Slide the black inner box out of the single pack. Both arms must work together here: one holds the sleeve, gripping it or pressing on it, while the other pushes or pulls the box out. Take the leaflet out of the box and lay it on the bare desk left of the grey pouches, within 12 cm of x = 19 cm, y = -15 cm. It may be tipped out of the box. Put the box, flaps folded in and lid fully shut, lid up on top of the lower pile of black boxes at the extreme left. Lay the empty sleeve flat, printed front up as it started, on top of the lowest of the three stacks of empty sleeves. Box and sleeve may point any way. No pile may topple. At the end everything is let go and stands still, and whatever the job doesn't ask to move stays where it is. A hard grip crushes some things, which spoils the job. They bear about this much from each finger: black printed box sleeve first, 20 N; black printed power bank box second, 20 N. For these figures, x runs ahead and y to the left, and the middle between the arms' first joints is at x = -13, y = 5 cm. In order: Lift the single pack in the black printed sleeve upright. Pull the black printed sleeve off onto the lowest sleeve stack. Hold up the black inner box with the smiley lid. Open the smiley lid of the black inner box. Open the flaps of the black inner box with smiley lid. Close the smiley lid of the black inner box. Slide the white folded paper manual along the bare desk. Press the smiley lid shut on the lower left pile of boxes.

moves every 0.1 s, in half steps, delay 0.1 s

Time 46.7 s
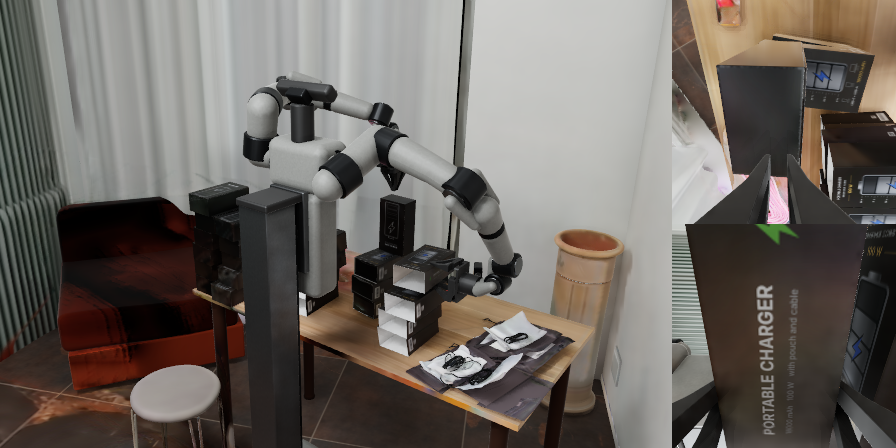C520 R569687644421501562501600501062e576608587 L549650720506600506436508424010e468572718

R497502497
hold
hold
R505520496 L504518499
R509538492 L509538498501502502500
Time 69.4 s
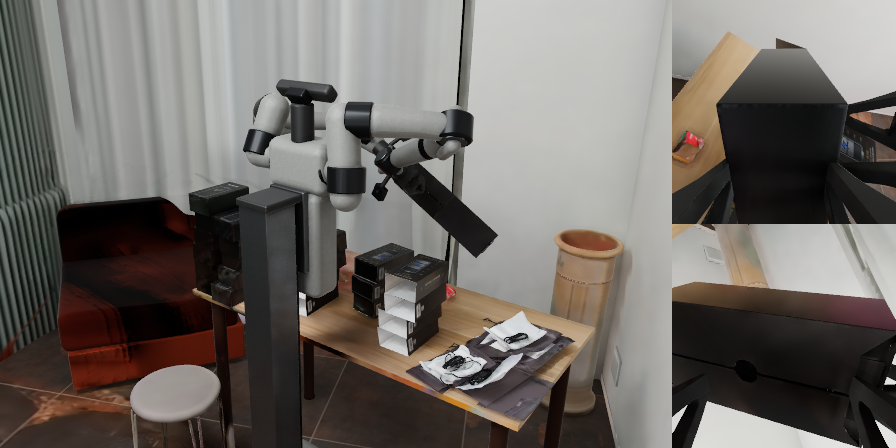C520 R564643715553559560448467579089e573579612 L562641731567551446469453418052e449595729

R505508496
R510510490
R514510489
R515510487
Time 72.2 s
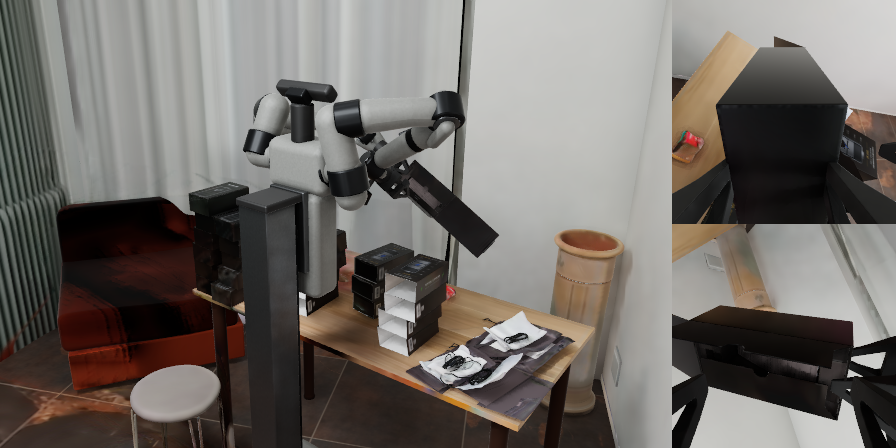C520 R550642703552559561446467578091e567569612 L562641730567551445468453418052e449595729

R498494491
hold
hold
R499502496
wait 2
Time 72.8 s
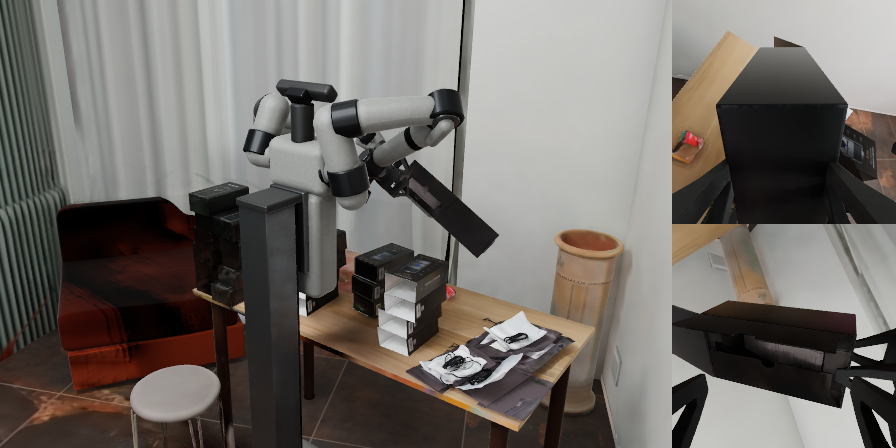C520 R550640701553559561447466578091e566567609 L562641730567551445468453418052e449595729

hold
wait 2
R501500494500498500495
R503502487500498500495
R505502488500500500495 L517522489503504495500
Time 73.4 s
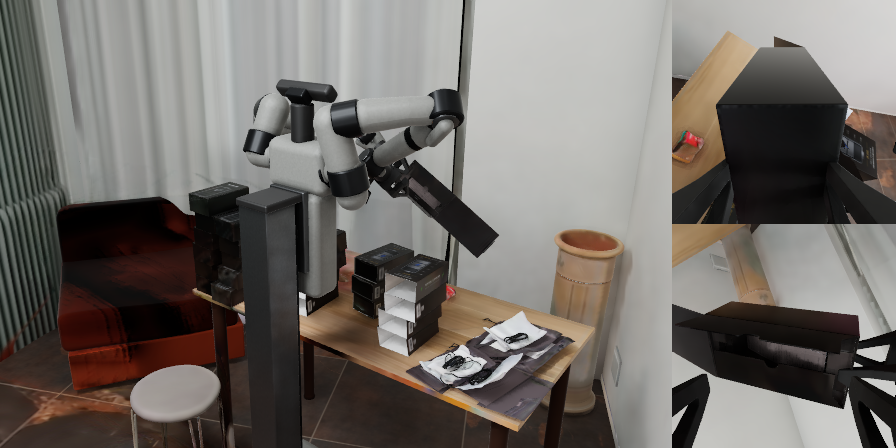C520 R550641699553560560447467579087e566567607 L562641730567551445468453418052e450595729

R504498492500500500495 L533544478507508489500
R502496493503498500495 L540558467508510488500
R502500490503498500495 L538568464507510489500
R502500490500498500495 L537568467507510489500
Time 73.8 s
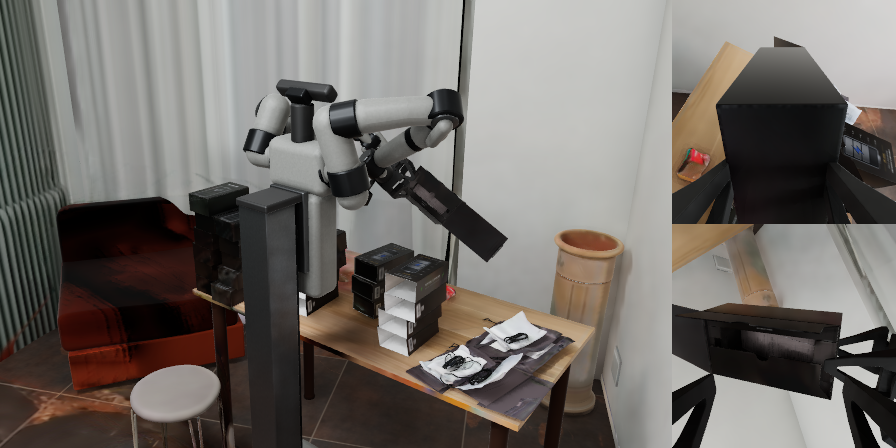C520 R551641697553560560448467579080e565567604 L568646727568548444460460417052e453600730

R501498494500498500495 L539564468507508489500
R502498493503500500495 L539562465508510488500
R502500490503500500495 L540564464508510488500
R502498493503498500495 L538564464507510489500
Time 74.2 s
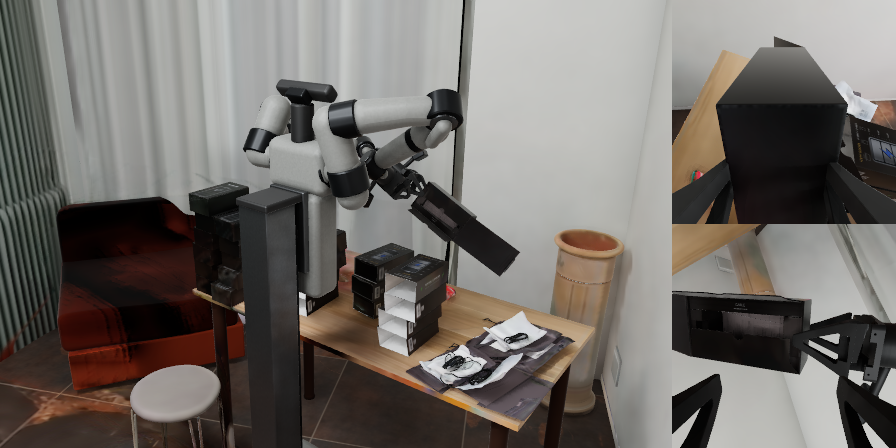C520 R552642694552561560447468579072e564567601 L576657722569546443452470418052e459609729

R503494495503498500495 L535564461508510488500
R504498492502498499495 L537564460510510487500
R504498492502500499495 L534562459508510488500
R502500496500500500495 L530564457509512485500
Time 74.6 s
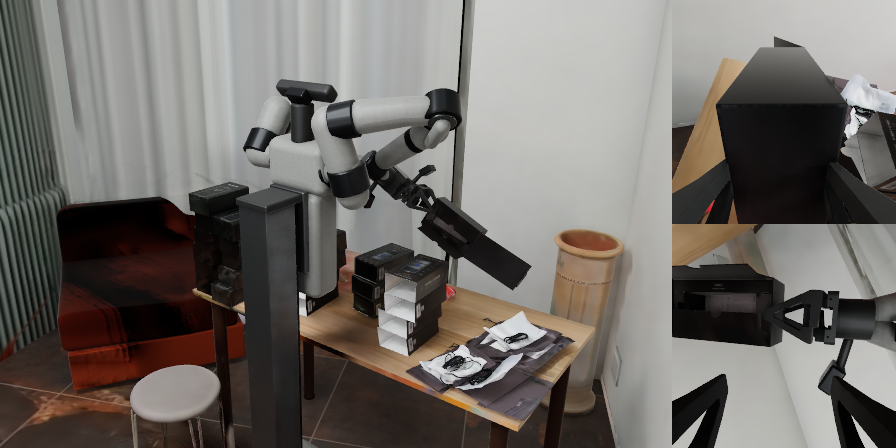C520 R553642693552560561447467578064e563566599 L584668717569544443445481419052e466618727

R498496501501498502495 L527564454510514481500
R498498501501498502495 L523564453509512482500
R500498503502500499495 L514564447510512481500
R498500501500500500495 L505564447514514476500
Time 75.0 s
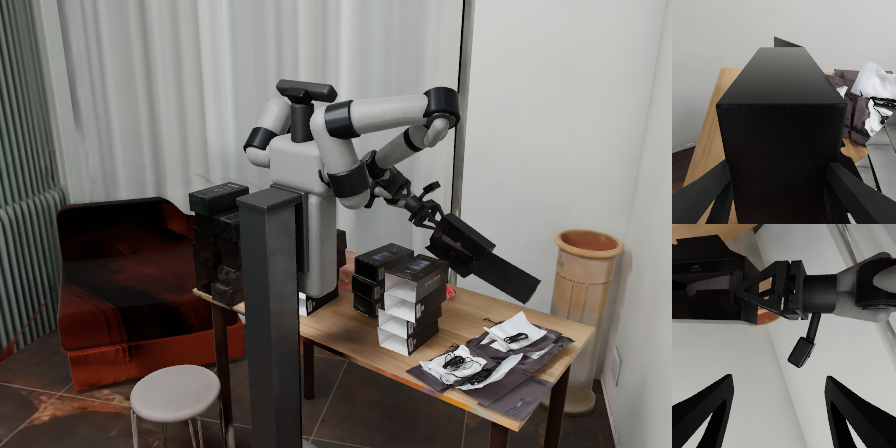C520 R553641692552560561447467578057e562565598 L589680711570540441437495422052e472627723

R500500503501500502495 L501546460507510484500
R501498502503500500495 L495548463507508484500
R500500500500500500495 L497550458515512475500
R501498502500500500495 L500532469523514471500
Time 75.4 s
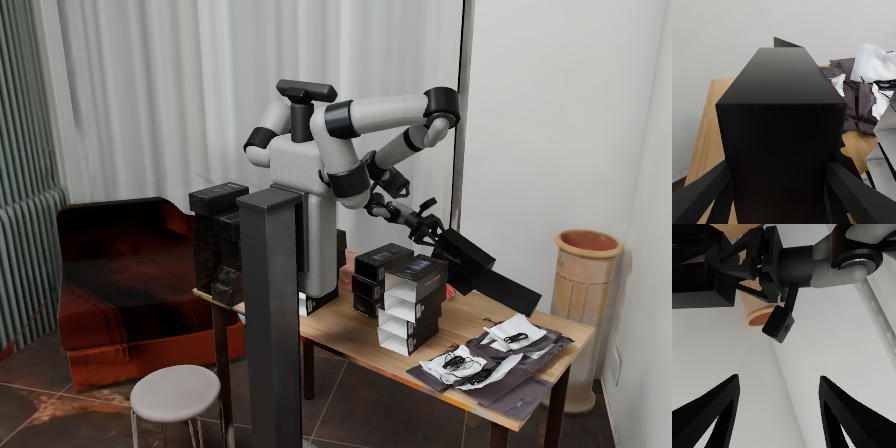C520 R553642692552560561446467578049e562565598 L589690704570535438431511428052e474635719

R501500502500500500495 L500518482525512474500
R502502499500500500495 L505498496528512472500
R500500500500500500495 L508492501529512469500
R498498501500500500495 L505498493528514472500
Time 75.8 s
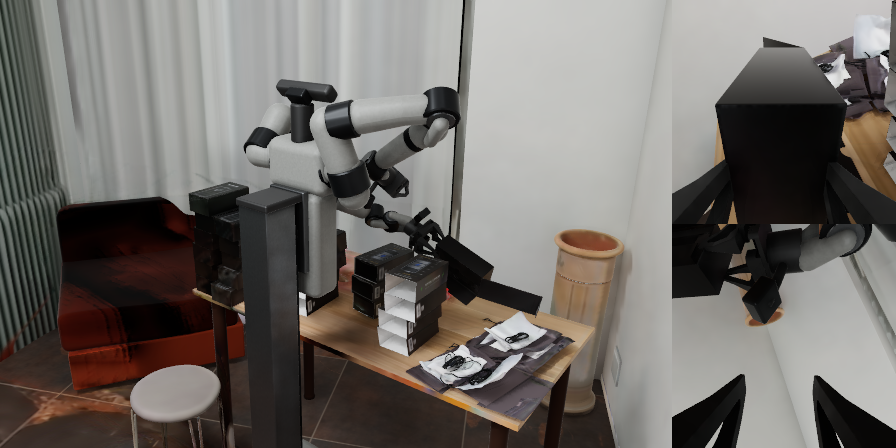C520 R553642692552560561446467578041e562565598 L588694702570534437429538441052e477639716

R500500500500500500495 L505496493528514472500
R500502500500500500495 L505496491527514470500
R500502500500500500495 L505496491527512470500
R500500500500500500495 L504498489527514470500
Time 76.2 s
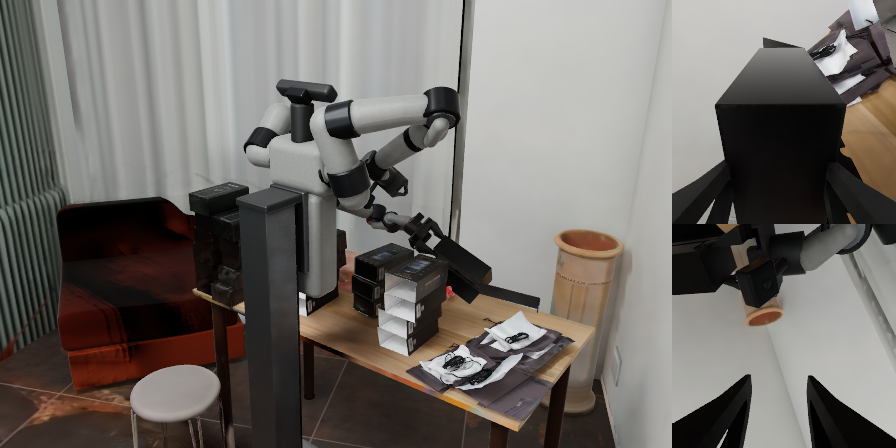C520 R553642692552560561446467578034e562565598 L588694703571535438434563460052e482639714

R500498500500500500495 L504496489527514470500
R500500500500500500495 L505494491513508484500
R500500500500500500495 L503496487501504494500
R500500500500500500495 L494472499488494507500
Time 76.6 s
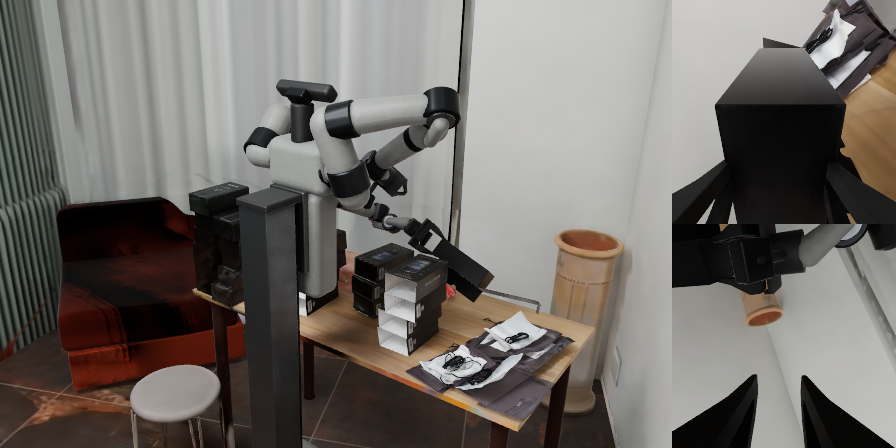C520 R553642692552560561446467578026e562565598 L589694702571534438441577475052e484638714

R500500500500500500495 L483452514477486519500
R500500500500500500495 L472446528478486526500
R500500500500500500495 L474444547479480525500
R500500500500500500495 L471448534479482525500
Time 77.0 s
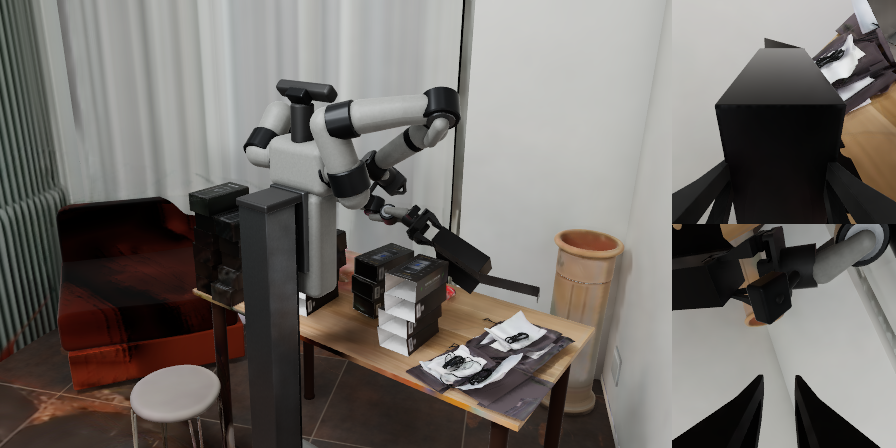C520 R553642692552560561446467578019e562565598 L586684705573533440435563457052e475633719

R500500500500500500495 L469452523478486526500
R500500500500500500495 L471450524478486526500
R500500500500500500495 L473446527476484525500
R500500500500500500495 L472452526476484525500
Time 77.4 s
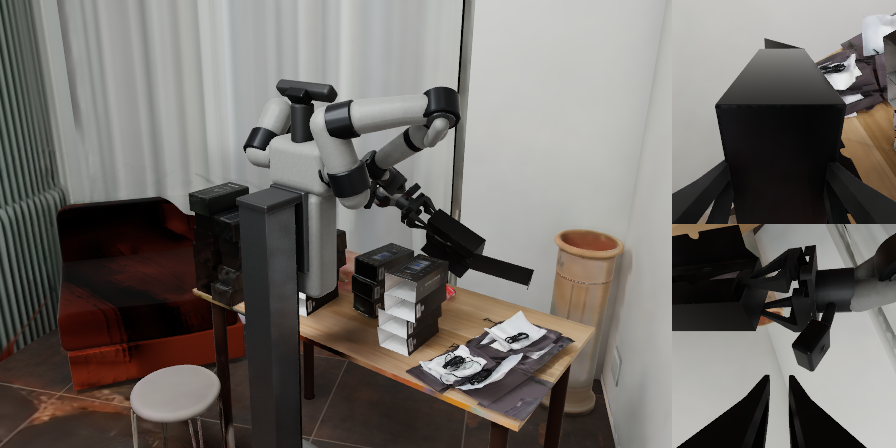C520 R553642692552560561446467578010e562565598 L581673711573537442432542441052e465623726

R500500500500500500495 L471456524478484526500
R500500500500500500495 L471456521478484526500
L471452521476486525500
L472456523475486526500
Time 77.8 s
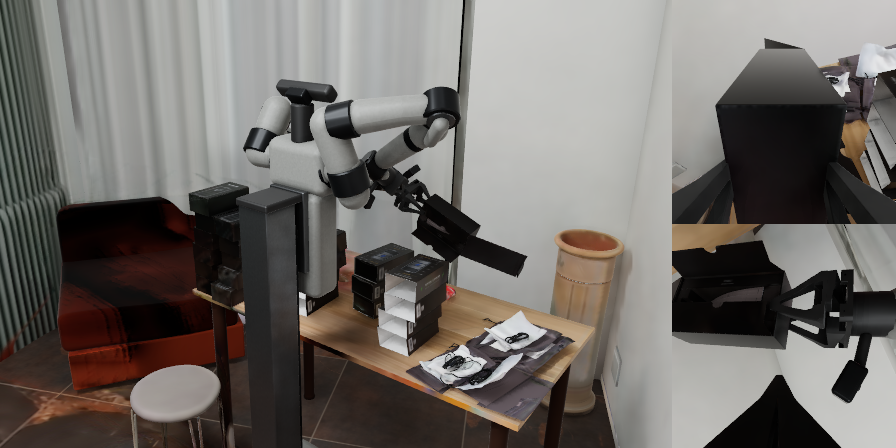C520 R553642692552560561446467578000e562565598 L576663716573540445434519427052e458613728

L473460524476484527500
R500500500500500500507 L474458522478484526500
L474456522476484525500
L475456523476484525500
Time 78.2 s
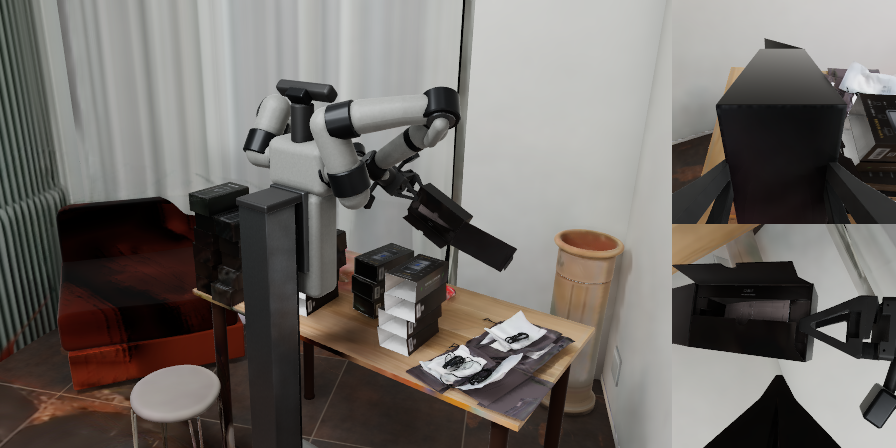C520 R553642692552560561446467578000e562565598 L571656721571545445442492419052e453603729

L476454525476484525500
L487470513487492513500
R492514506 L489474512489492512500
R486526511 L485476510484490516500
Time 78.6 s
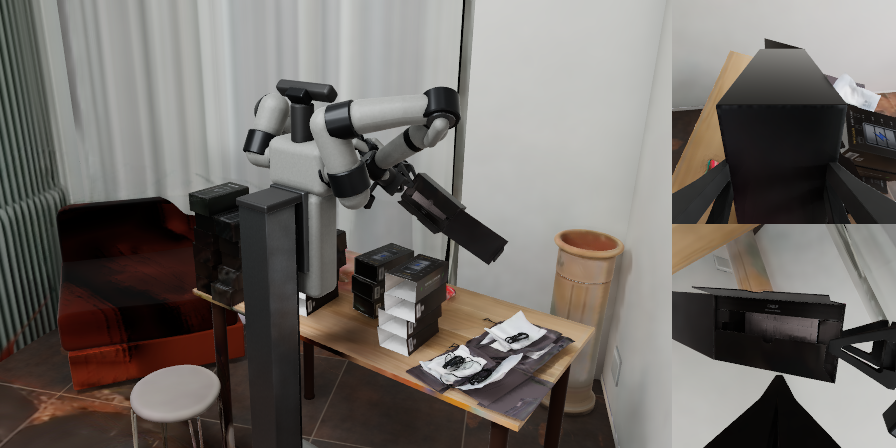C520 R553642692552560561446467578000e562565598 L567649726569548446452476416052e451597729

R483532511 L485474513484490516500
R491522505 L493478511492494506500
R494514505 L492488509492496506500
R495516504 L489492509489494509500
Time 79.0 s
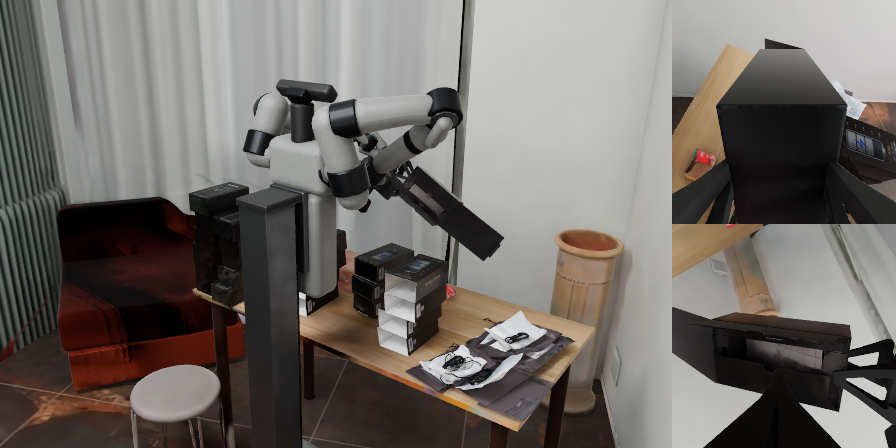C520 R550645695551560562446466577000e565567607 L565644727568549445459463417052e451593728

R493518504 L492486512492494509500
R493516504e514520520 L495484509494496505500
R495512504e511520514 L497488505494496505500
R498514501 L494492502494496505500
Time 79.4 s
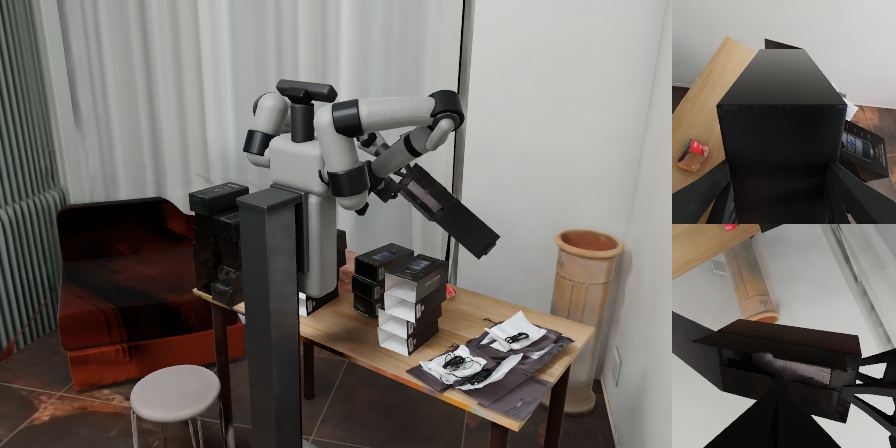C520 R548648695551560562446467577000e567569612 L563642729567550445464457417052e451591728

R497508505 L494492505494496505500
R497508505 L495490507494496505500
R498506504 L497494505497496503500
L500496500
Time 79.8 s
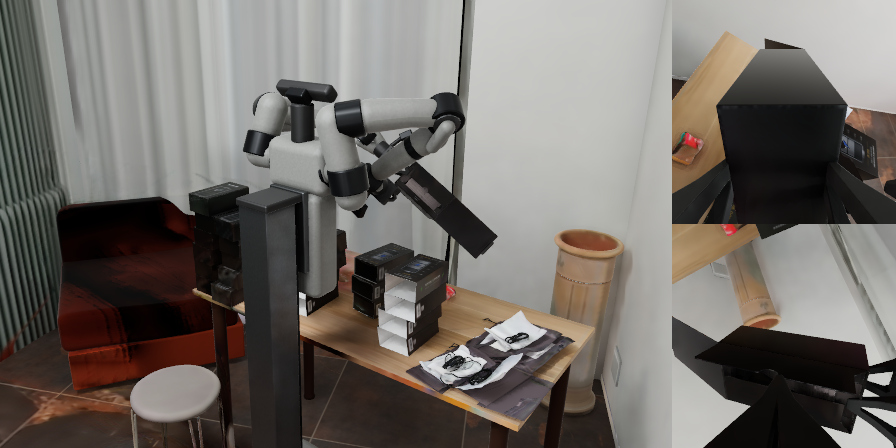C520 R547650696551560561446467577000e568571614 L562641730566550445467453418052e451590728

hold
hold
hold
hold
hold
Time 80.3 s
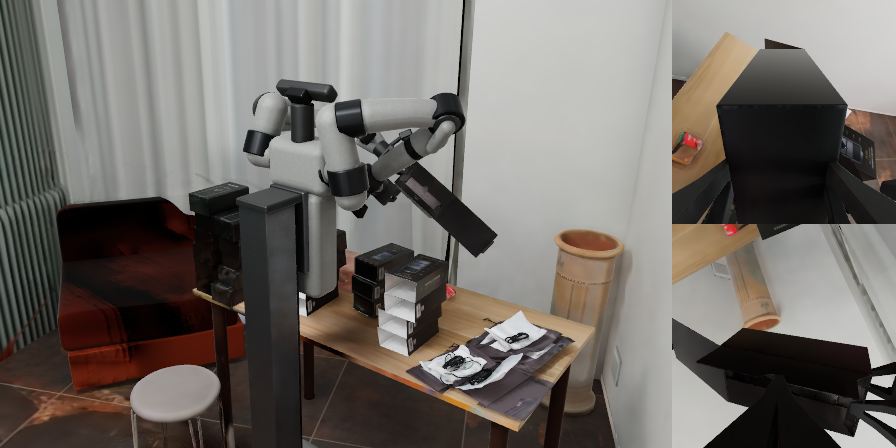C520 R547650696551560561446467578000e568571614 L562641730567550445468452418052e451590728

hold
R519490510497498503500
R541480521494496505500
R556472524492496506500
R558478520491496508500
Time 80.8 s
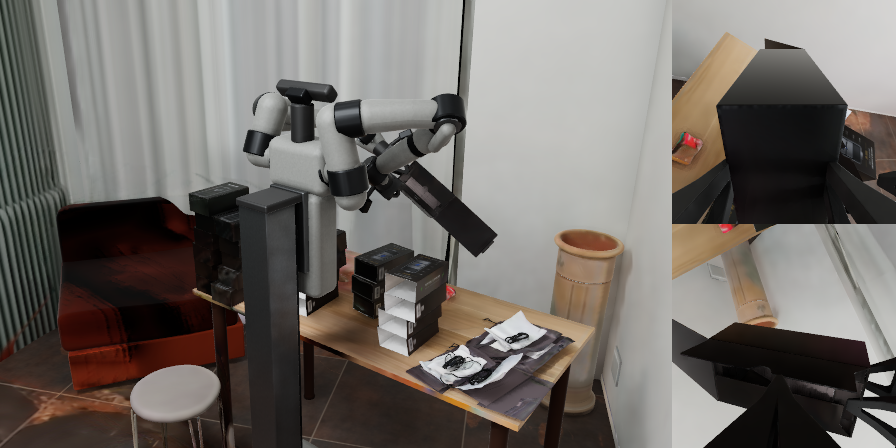C520 R550648699549562561445467577000e568570609 L562641730567550445468452418052e451590728

R555476522494496508500
R553478521492496506500
R532488510494498505500e488484489
R525490508497496505500e488482495
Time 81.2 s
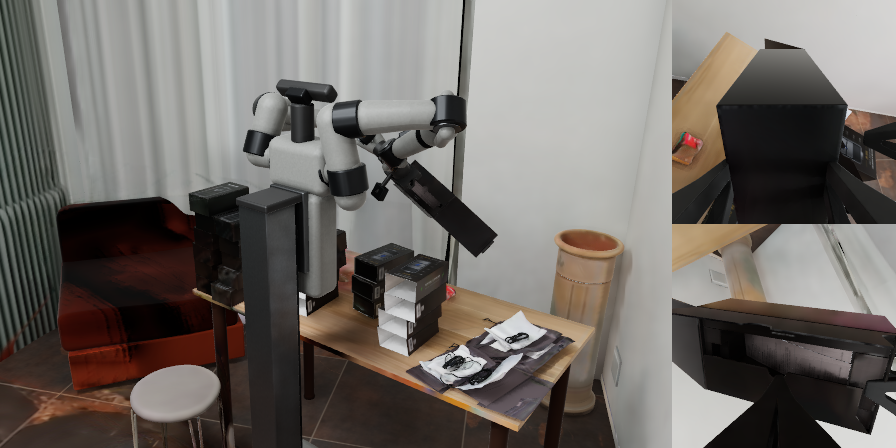C520 R562642705544568559444469577000e566568600 L562641730567550445468452418052e451590728

R523488512494494505500
R528478518495496504500
R515486511
R511494504497496503500
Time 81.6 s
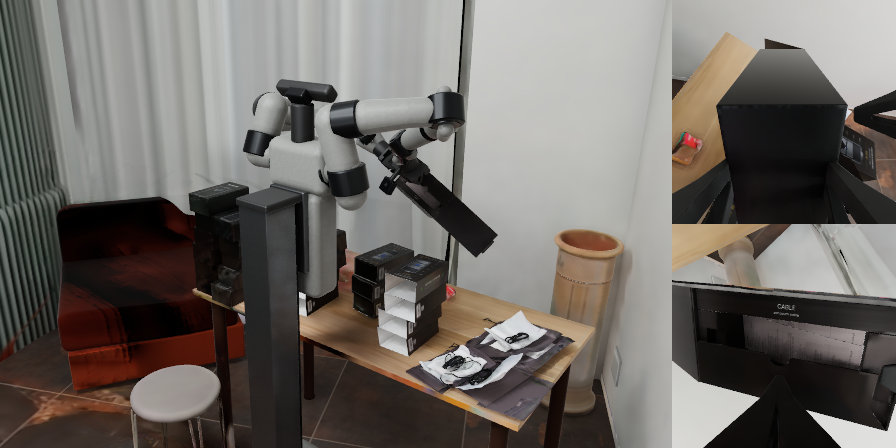C520 R568640708541571557444470577000e565566600 L562641730567550445468452418052e451590728

R511494507497496503500
R515488509
R509492505498496504500
R505496503498496504500
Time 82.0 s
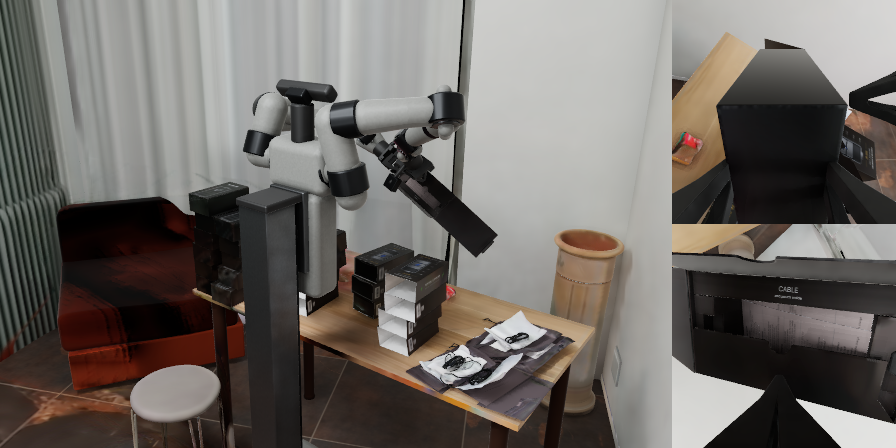C520 R570639709540572557443471577000e565566600 L562641730567550445468452418052e451590728

R509492505
R505496503498498504500
R505496503
R504496505e494492502
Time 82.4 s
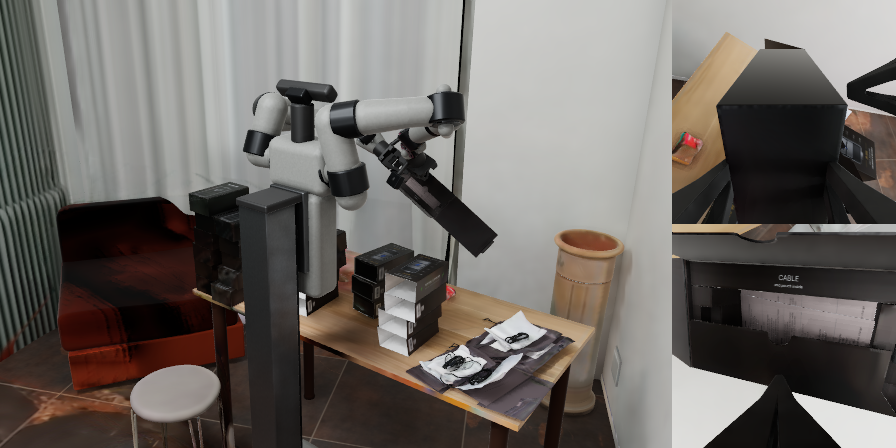C520 R572637710539573556442471577000e565566600 L562641730567550445468452418052e451590728

R498502501e494492502
R494498499
R492498499
R493502498
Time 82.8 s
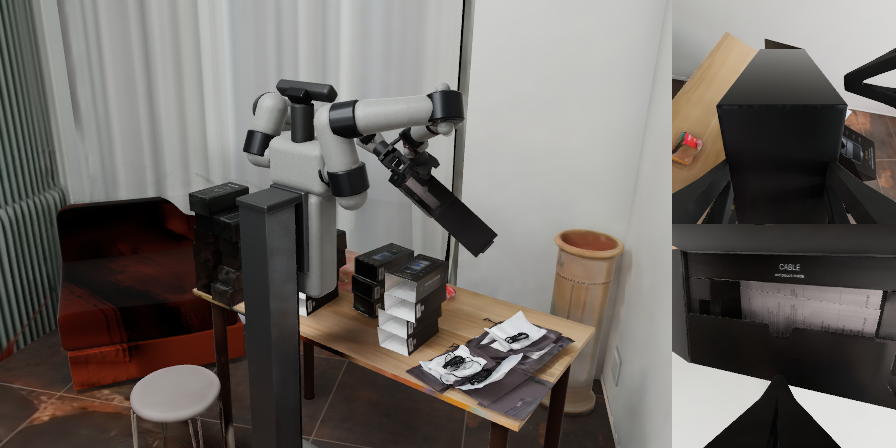C520 R574637710538573556443471577000e565565600 L562641730567550445468452418052e451590728

R493502498
R493502498
R494500499
hold
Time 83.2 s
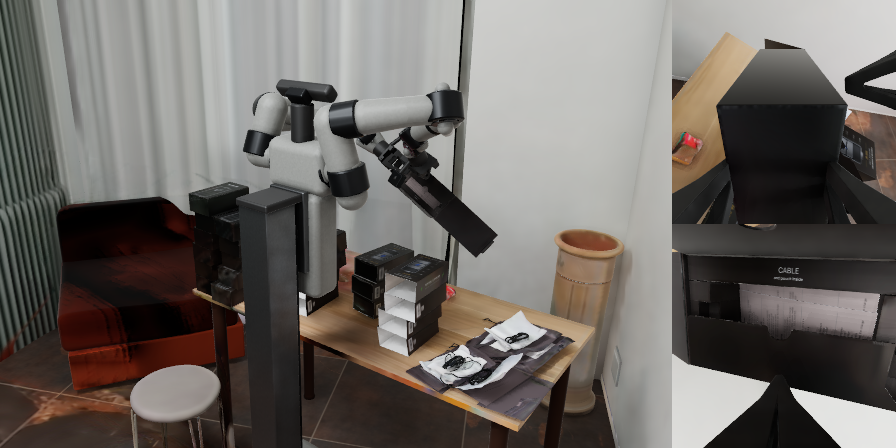C520 R573637710538573556443471576000e565565600 L562641730567550445468452418052e451590728

hold
R497498500502502499516
R494496499505504496516
R493494501508506494527
R490494500509504492518
R491492502506506492526
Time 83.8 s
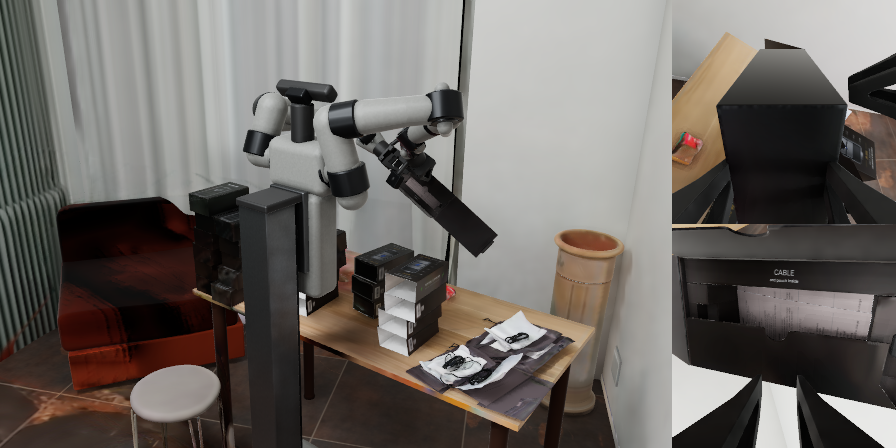C520 R572637710539572558444469577022e564565600 L562641730567550445468452418052e451590728

R491492502506506492518
R490490503506504492526
R492494499508506494518
R493492501508506494526
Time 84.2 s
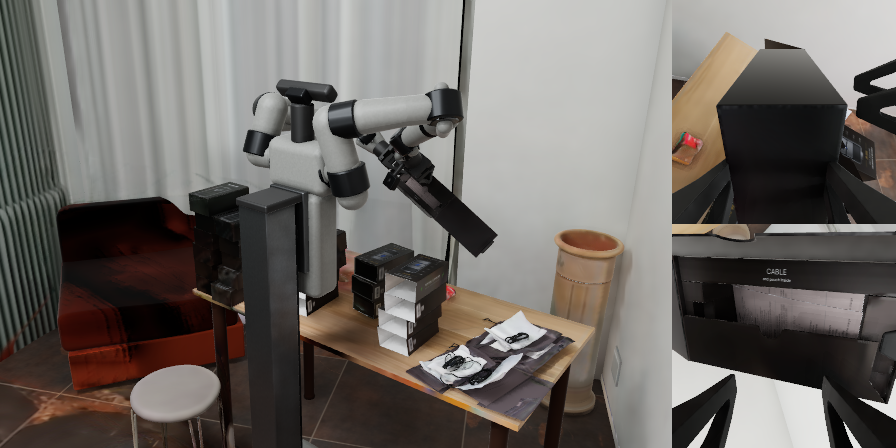C520 R571636710545566560445468577058e564565601 L562641730567550445468452418052e451590728

R490494503508506494518
R490496510506504495519e495492525
R490498513503502495511e496490529
R494494515503502495506
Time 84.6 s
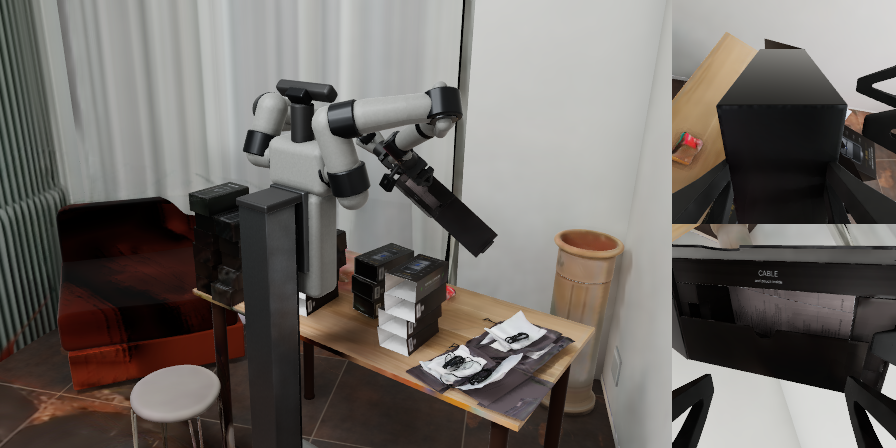C520 R568636710549563561446467578086e564564604 L562641730567550445468452418052e451590728

R501496514
R503502510
R503502510
R503502510
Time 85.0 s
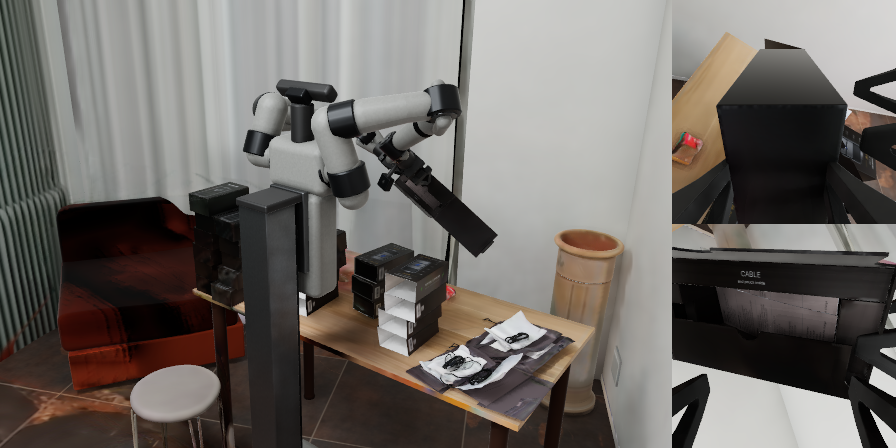C520 R567635713550561561446467577088e564564607 L562641730567550445468452418052e451590728

R503502510
R505498509
R504498505
R504498502
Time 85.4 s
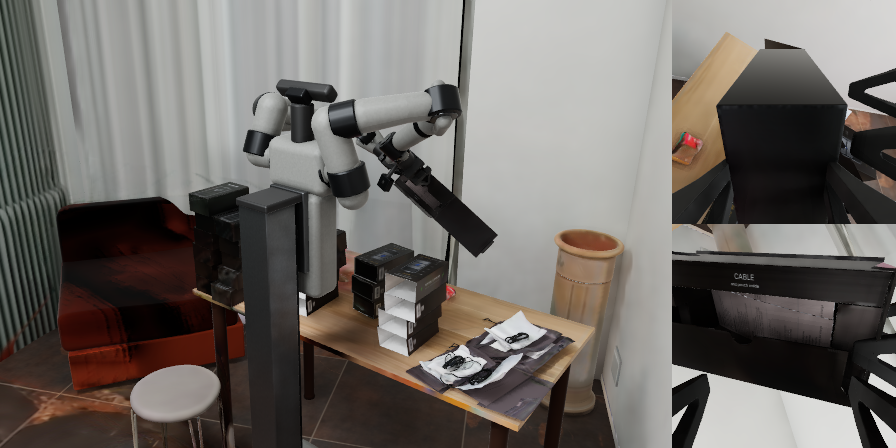C520 R567636714550561561446467577088e564564609 L562641730567550445468452418052e451590728

R504498502
R503498503
R504498502
hold
hold
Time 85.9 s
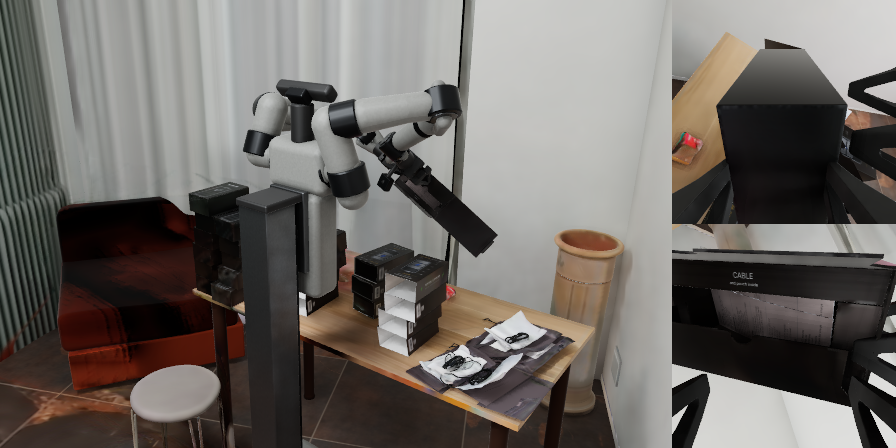C520 R568636714551561561446467578088e565564609 L562641730567550445468452418052e451590728

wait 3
R505502506
R510506512
R508510516
R504512517
R504512507
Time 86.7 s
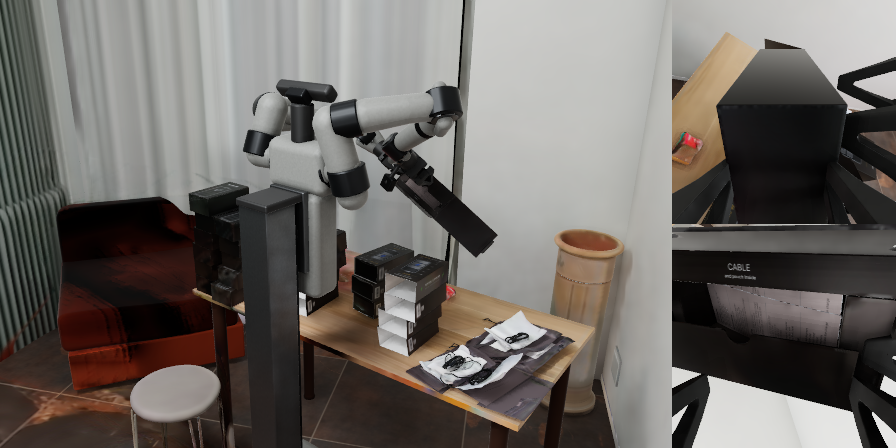C520 R570637717552561560447467578088e565565611 L562641730567550445468453418052e451590728

R505510496
R510512490
R513512487
R514512486
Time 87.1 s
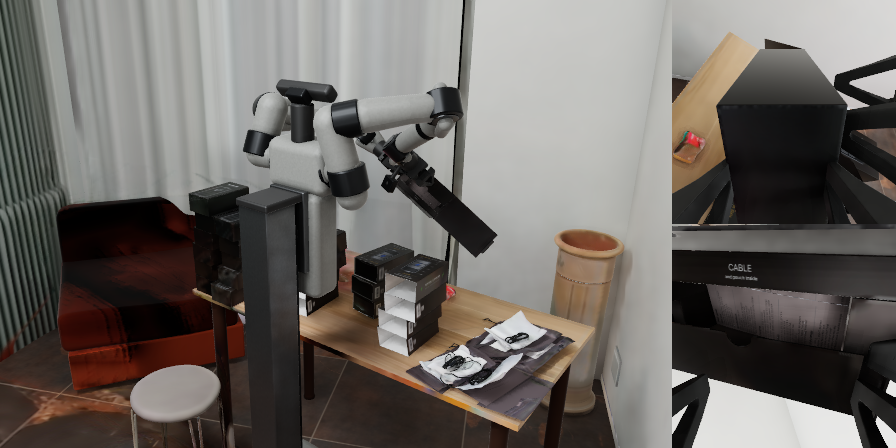C520 R571638717551560561447466578088e566566611 L562641731567550446469453417052e450590728

R514514486
R513512487
R511512488
R510510487
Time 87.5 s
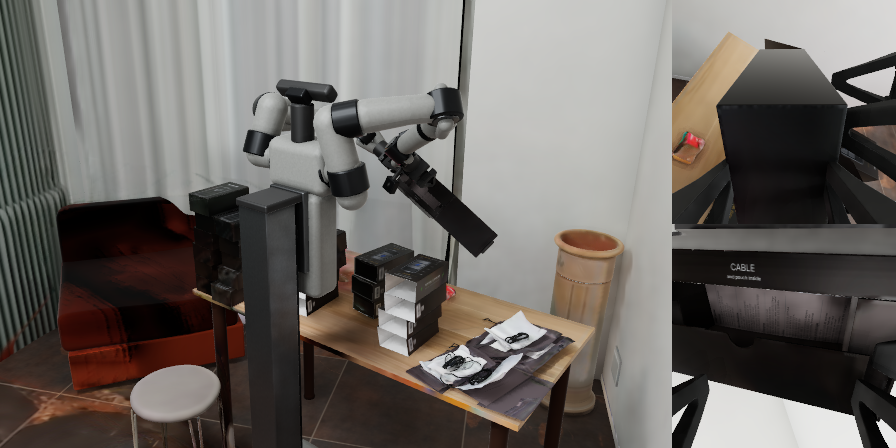C520 R572638717550559563445465576089e566566610 L562641731567550446468453418052e451590728

R509508485
R506506482
R506502482
R505498481 L498500504
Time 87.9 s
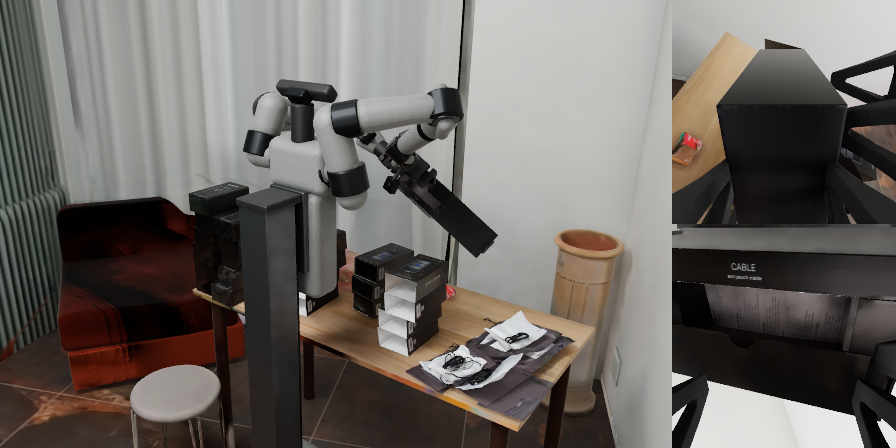C520 R572638716550559563445466576090e566566609 L562641730567550445468453418052e451590728

R502496480 L499500506
R503494479 L498502507
R505490481 L499502508
R508486481 L498502507
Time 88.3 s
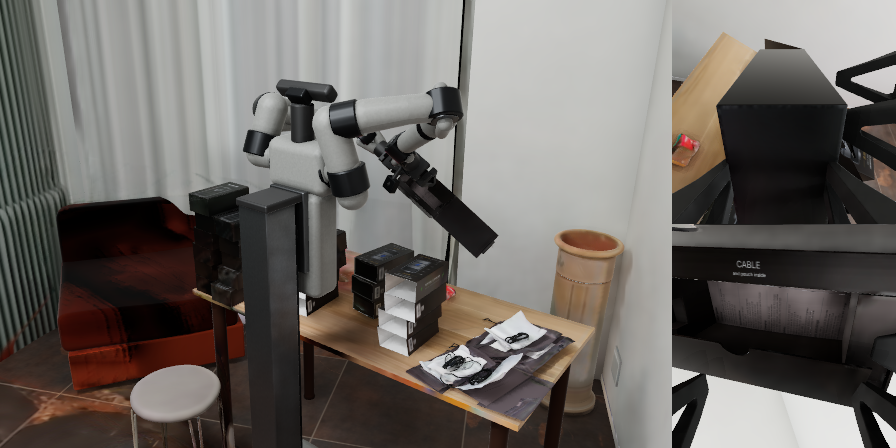C520 R571636714550560563445466576090e565565607 L562641729566550444467452419052e451590728

R510484481 L499502506
R513482484 L499502506
R515482487 L499502506
R515484490
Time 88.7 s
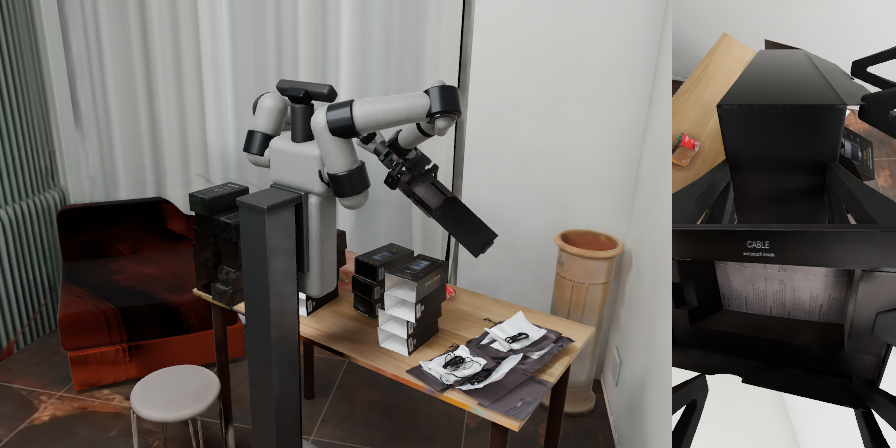C520 R572632712550560563445466576090e563563603 L562641729567550444467452418052e451590728

R515488493
R499482498e486484499
R484474506e484480503
R467468488
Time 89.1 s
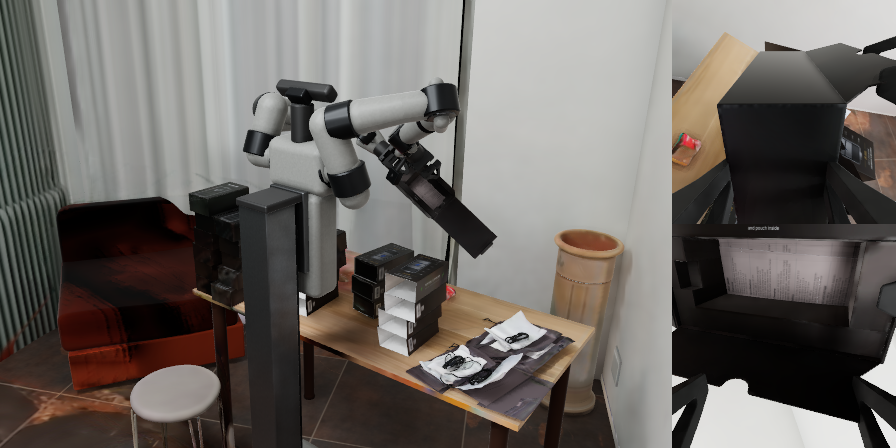C520 R574629711551561561447466578090e561562600 L562641730567550445468452418052e451590728

R457468470 L501498494
R449484459 L502498493
R450508458 L502498493
R445528470 L503498495
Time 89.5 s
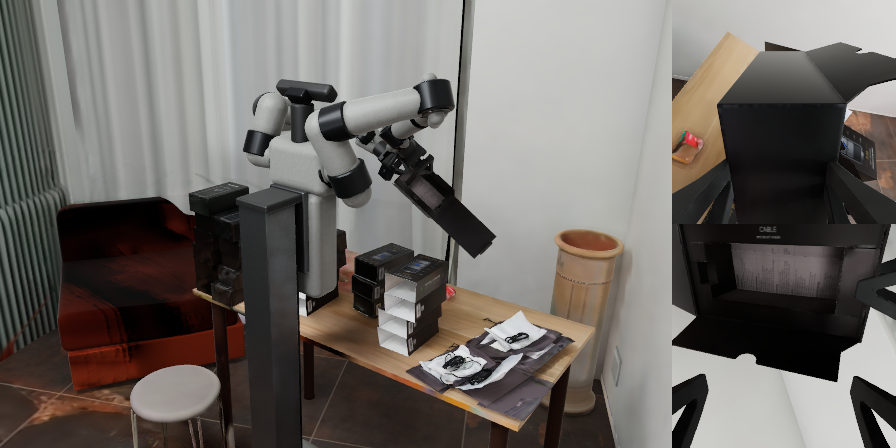C520 R568625706552560561447467578090e558559596 L562641731567550445468452418052e450590728

R453528484e491488523
R458528493e493486532
R467512501
R471508503
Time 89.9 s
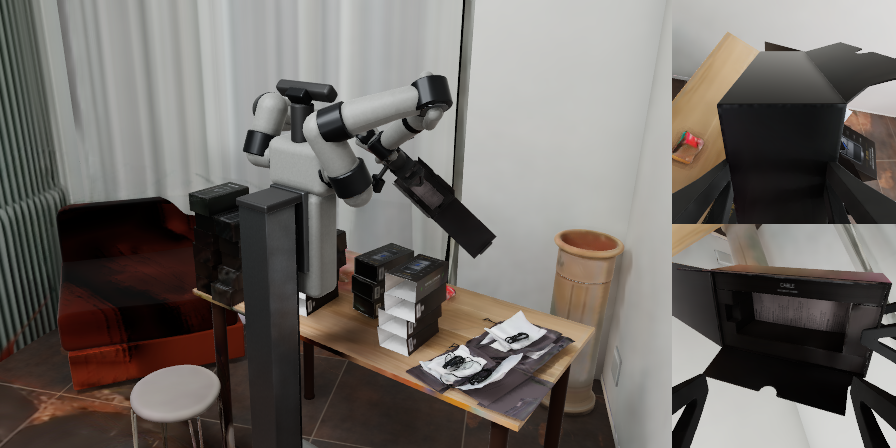C520 R560633700552561559448468579090e557558598 L562641731567550445468452418052e450590728

R473510499
R469516497
R473512499
R476510499
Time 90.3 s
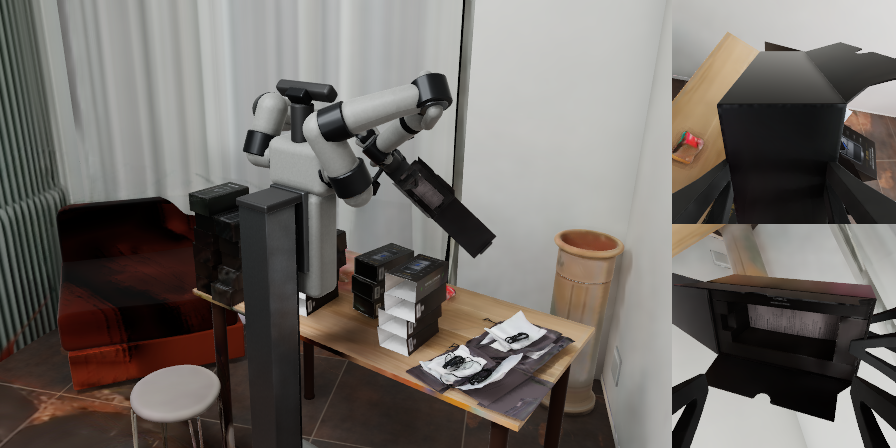C520 R557635700552560560448467578090e557557602 L562641731567550445468452418052e450590728

R479512499
R482510500
R483510498e494492515
R482508497e493492514
